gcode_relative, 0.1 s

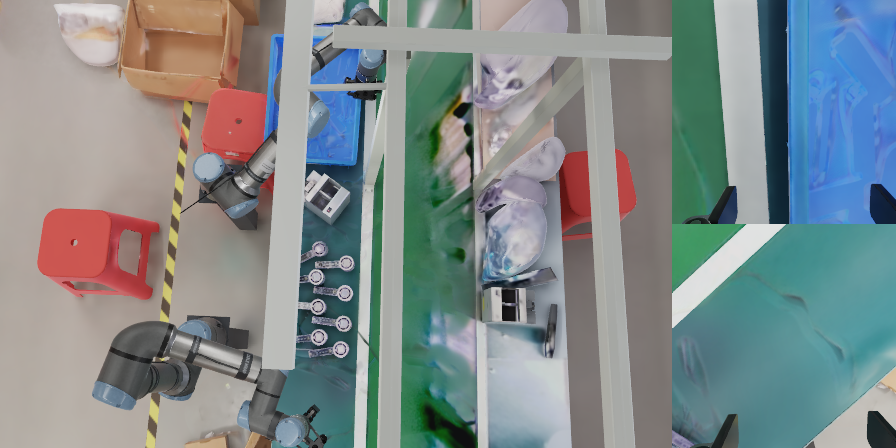R 388 -564 220, 6 -6 -100, -66 -75 0, 87. L 542 663 108, -9 0 -100, -100 3 9, 87. Camera 486 -298 2127, -1 21 -98, 100 4 0

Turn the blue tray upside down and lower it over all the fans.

T1 G91 G1 X0.0 Y0.0 Z0.0 A0.0 B0.0 C0.0 S87.6
T2 G91 G1 X-0.2 Y0.0 Z-4.1 A0.0 B0.0 C0.0 S65.6
